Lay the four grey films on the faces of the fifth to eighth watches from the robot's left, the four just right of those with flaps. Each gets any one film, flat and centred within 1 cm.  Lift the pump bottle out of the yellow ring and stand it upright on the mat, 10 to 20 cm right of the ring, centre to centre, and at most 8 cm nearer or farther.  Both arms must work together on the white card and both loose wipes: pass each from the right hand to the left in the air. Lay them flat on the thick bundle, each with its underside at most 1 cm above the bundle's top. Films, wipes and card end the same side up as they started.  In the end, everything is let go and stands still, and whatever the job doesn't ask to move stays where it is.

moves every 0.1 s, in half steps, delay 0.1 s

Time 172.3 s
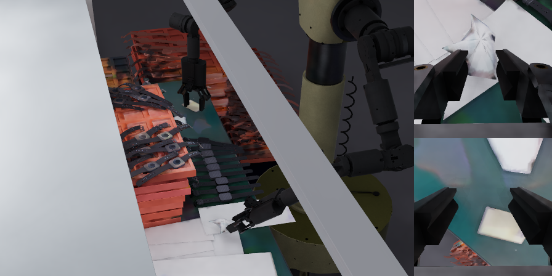C535 R487833768500600500406500533053e519748829 L518829591436572526537499593029e635765600 E500552

R441520499500486500500 L443496387498462500500
R448518494 L416492407498462500500
R461516491 L396492425498464500500
R479518493 L392492442498470500500e394502515
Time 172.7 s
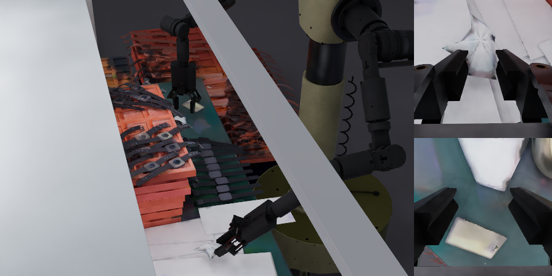C535 R477837768500600501404500527053e518744824 L506828571432573508511499599029e626764599 E500552

R493518494 L391490448498472500500e388498522
R498510498 L413506466498478500500
L441518478498486502500
L472528489500492500500
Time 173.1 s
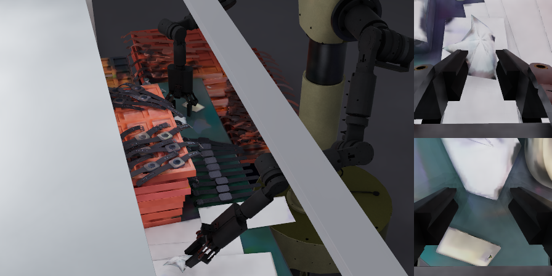C535 R475839767500600501404500527053e518743821 L486829561432573494492501600029e606763602 E500552

L494530499
L498522502
L500518502
L500508500
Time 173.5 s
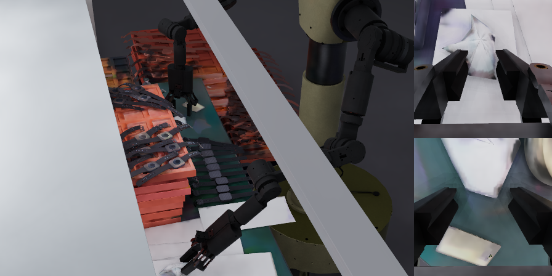C535 R475839768500600501404500527053e519743821 L483835561433573492489500599029e602764604 E500552

hold
hold
hold
R498506498 L500502500500502500517
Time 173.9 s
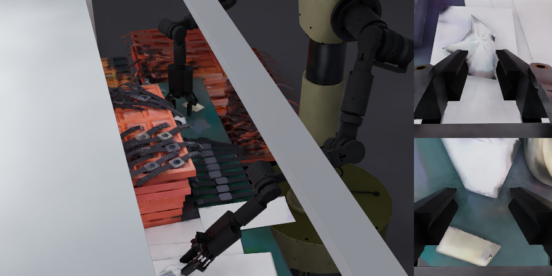C535 R475839768500600501404500527053e519743821 L483835561433573493489500599029e602764604 E500552

R499510496 L500500500500502500517
R499510494 L510488502500500500513
R499510494 L518480502
R501506496 L530470503
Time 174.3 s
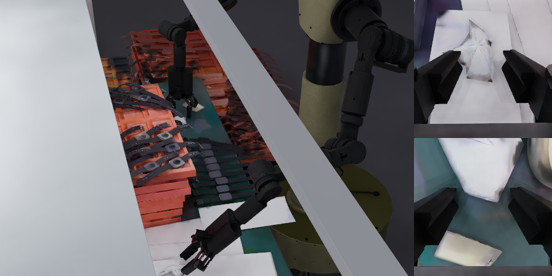C535 R475842767500600501404500527053e519742819 L484833562432573493490500600044e603764604 E500552

R500502500 L542460503
L533470501
L520484500
L508494500
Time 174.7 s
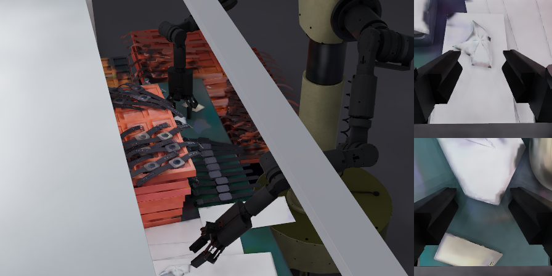C535 R475842767500600501404500527053e519742819 L490827562432573493490500600044e611765602 E500552

L504500499
hold
hold
hold
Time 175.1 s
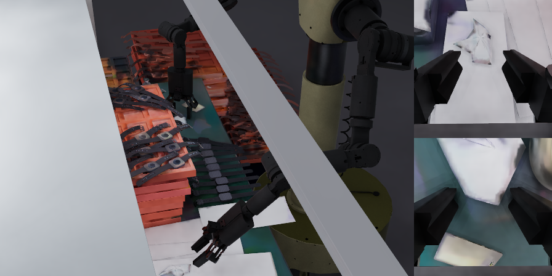C535 R475842767500600501404500527053e519742819 L491826562432573493490500600044e612765602 E500552

hold
R500502502500498500500
R497504503500496500500
hold
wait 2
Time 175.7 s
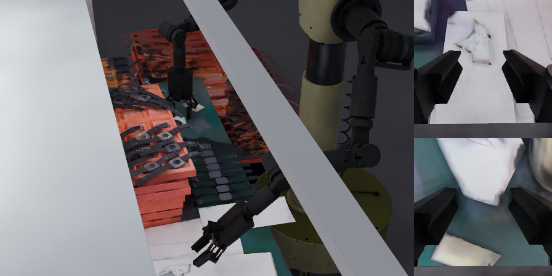C535 R474842767500600501403500526053e519742819 L491826562432573493490500600044e612765602 E500552

hold
R502500500500500500495
R500500500500500500495
R500500500500500500495
R500498500500500500495
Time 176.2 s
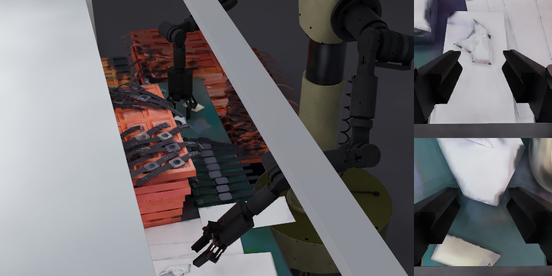C535 R474842767500600501403500526050e519742819 L491826562432573493490500600044e612765602 E500552

R500500500500500500495
R500500500500500500495
R500500500500500500495
R500500500500500500495
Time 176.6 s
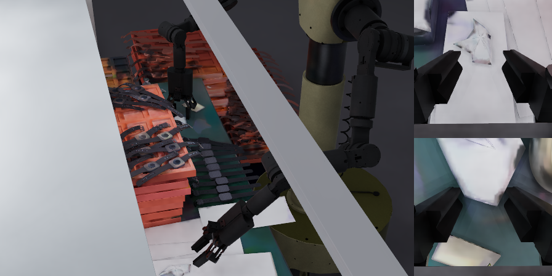C535 R474842767500600501403500525045e519742819 L491826562432573493490500600044e612765602 E500552

R500500500500500500495
R500500500500500500508
hold
hold
